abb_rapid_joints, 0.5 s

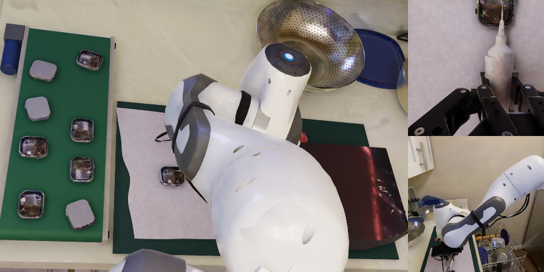R joints 50 26 11 -105 -7 131 69, 558 -322 26, 0 2 -100, 100 -7 0, 27. Camera 145 -9 859, 49 -30 -82, -16 -96 25
MoveAbsJ [49.9,26.2,10.9,-105.0,-6.6,131.4,69.2], vmax, fine, tool0;
g_MoveTo 27.1;

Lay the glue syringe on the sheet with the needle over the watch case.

MoveAbsJ [50.0,26.2,10.5,-105.8,-7.3,132.7,69.9], vmax, fine, tool0;
g_MoveTo 0.0;
